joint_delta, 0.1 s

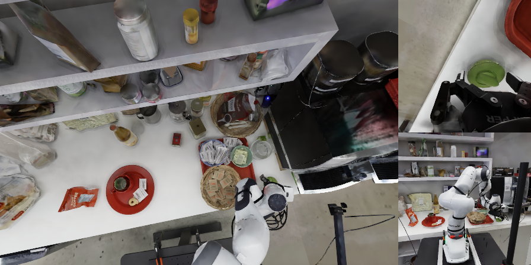R joints -41 47 -9 -109 24 175 -12, 421 -544 14, 18 -28 -94, 84 54 0, 88. Camera 456 -149 1209, 25 -4 -97, -15 -99 1

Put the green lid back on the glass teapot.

R504499497497498504502460
